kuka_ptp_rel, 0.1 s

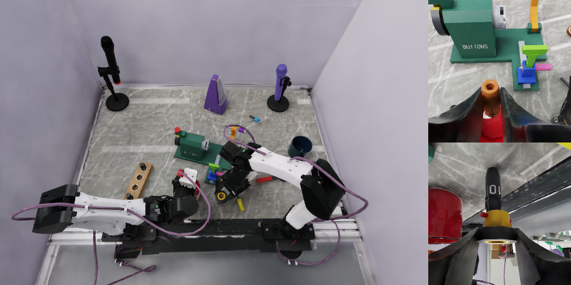R joints 47 90 58 -58 -21 98, 117 -50 97, -25 24 -94, -77 -63 4, 46. L joints -85 64 27 1 -65 -29, 165 73 154, 94 -25 -24, -27 -96 -4, 22. Camera -165 17 978, 51 -4 -86, -2 -100 3

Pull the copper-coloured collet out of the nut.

R: PTP_REL {A1 0.03, A2 0.08, A3 0.13, A4 -0.14, A5 0.00, A6 -0.10}
R: GRIP(0.0)
L: GRIP(0.0)
